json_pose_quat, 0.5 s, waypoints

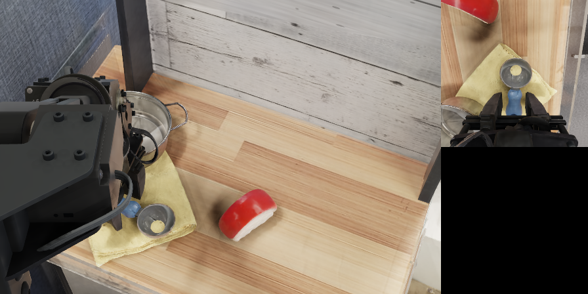R 255 118 20, 0 -1 -100, -100 3 0, 34. Camera -12 -111 601, 52 23 -82, 41 -91 0
{"arm": {"position": [0.255, 0.118, 0.020], "rotation": [0.001, 0.696, -0.718, 0.003], "gripper": 0.034}}

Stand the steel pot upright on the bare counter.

{"arm": {"position": [0.255, 0.116, 0.050], "rotation": [0.007, 0.665, -0.747, -0.001]}}
